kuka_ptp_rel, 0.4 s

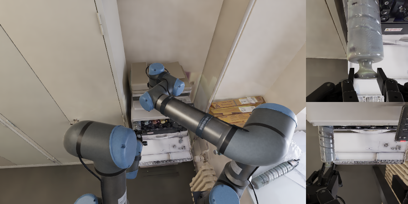R joints -47 -98 -89 -82 90 39, 490 -31 290, 0 0 -100, 5 -100 0, 80. L joints -106 -111 -148 21 100 -16, 406 101 20, 54 2 -84, 5 -100 0, 36. Camera -106 16 983, 69 -3 -72, -5 -100 0

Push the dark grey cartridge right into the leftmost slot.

R: GRIP(80.0)
L: PTP_REL {A1 0.99, A2 -2.72, A3 2.14, A4 2.92, A5 -0.08, A6 1.22}
L: GRIP(0.3)
